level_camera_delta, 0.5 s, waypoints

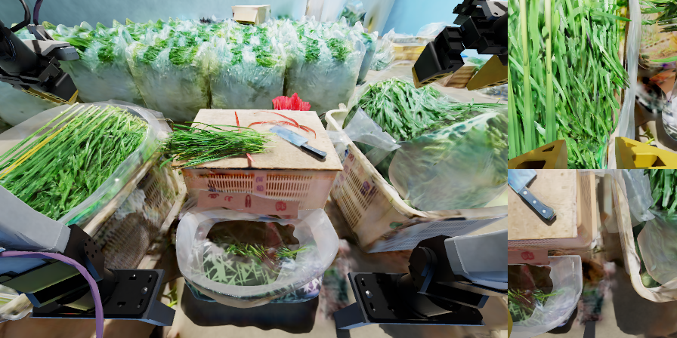R 356 106 343, 0 88 47, 100 2 -2, 93. L -442 167 408, -7 93 37, 99 11 -8, 22. Camera 801, 0 69 72, 100 -1 0

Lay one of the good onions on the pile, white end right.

L439542540500507512499
